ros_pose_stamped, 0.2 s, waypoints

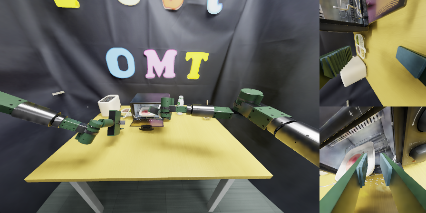R 769 24 130, 89 18 -43, -1 -92 -40, 23. L 690 289 79, 82 -1 -57, -57 0 -82, 85. Base. Camera 129 1 491, 90 0 -44, 0 -100 0
right_pose: {position: {x: 0.7687, y: 0.0240, z: 0.1296}, orientation: {x: -0.838, y: 0.108, z: -0.506, w: 0.174}}
right_gripper: {position: 0.0234}
left_pose: {position: {x: 0.6905, y: 0.2895, z: 0.0794}, orientation: {x: -0.626, y: 0.628, z: -0.329, w: 0.324}}
left_gripper: {position: 0.0852}
base: {forward: 0.0000, left: 0.0000, turn_left: 0.000}

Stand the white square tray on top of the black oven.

right_pose: {position: {x: 0.7992, y: 0.0271, z: 0.1148}, orientation: {x: -0.838, y: 0.108, z: -0.506, w: 0.173}}
right_gripper: {position: 0.0217}
left_pose: {position: {x: 0.6905, y: 0.2897, z: 0.0795}, orientation: {x: -0.627, y: 0.628, z: -0.328, w: 0.324}}
